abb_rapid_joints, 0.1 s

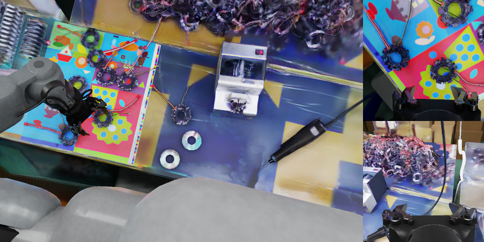R joints 84 -75 -85 116 4 -30 -78, 297 -463 269, 78 28 -57, 34 -94 0, 89. L joints 57 -19 11 -105 -161 7 -62, 236 296 53, -13 -23 -96, 87 -50 0, 76. Camera 108 12 1133, 18 4 -98, 23 -97 0
T_ROB_R: MoveAbsJ [83.7,-74.9,-84.6,115.9,4.5,-29.9,-77.8], vmax, fine, tool0;
T_ROB_R: g_MoveTo 89.4;
T_ROB_L: MoveAbsJ [57.2,-18.7,11.5,-105.5,-161.3,7.0,-62.4], vmax, fine, tool0;
T_ROB_L: g_MoveTo 75.6;

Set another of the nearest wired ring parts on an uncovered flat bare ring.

T_ROB_L: MoveAbsJ [62.6,-14.2,8.4,-104.3,-162.5,11.0,-58.4], vmax, fine, tool0;
T_ROB_L: g_MoveTo 76.4;
